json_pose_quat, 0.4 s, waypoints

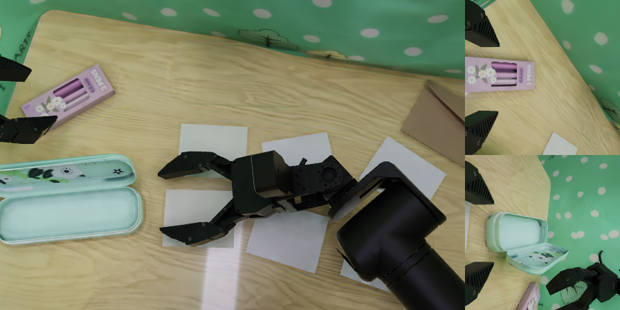R 288 124 36, -19 92 -34, 98 20 0, 78. L 421 331 66, 41 -50 -77, -78 -63 0, 87. Camera 150 3 766, 29 4 -96, 12 -99 0
{"right": {"position": [0.288, 0.124, 0.036], "rotation": [0.445, -0.517, -0.635, -0.362], "gripper": 0.078}, "left": {"position": [0.421, 0.331, 0.066], "rotation": [0.146, 0.848, -0.405, 0.310], "gripper": 0.087}}

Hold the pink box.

{"right": {"position": [0.288, 0.123, 0.036], "rotation": [0.446, -0.517, -0.635, -0.361]}, "left": {"position": [0.421, 0.334, 0.061], "rotation": [0.145, 0.850, -0.401, 0.310], "gripper": 0.086}}
